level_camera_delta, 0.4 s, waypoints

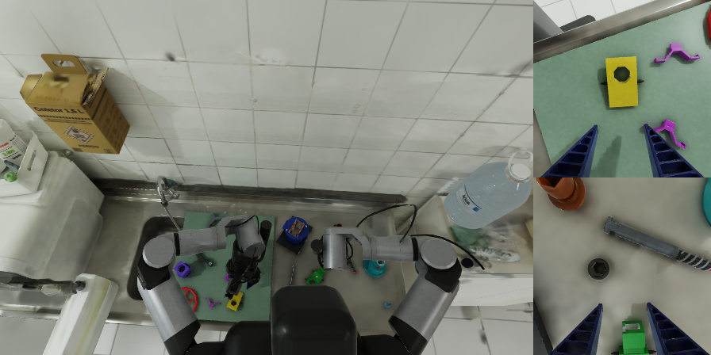R 229 1128 267, 18 97 18, 70 1 -72, 48. L -110 1104 165, -18 89 -42, -93 -1 37, 51. Camera 1170, -1 88 48, 100 1 0

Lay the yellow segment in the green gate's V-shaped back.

R500500500500500500501 L489507486495496502501
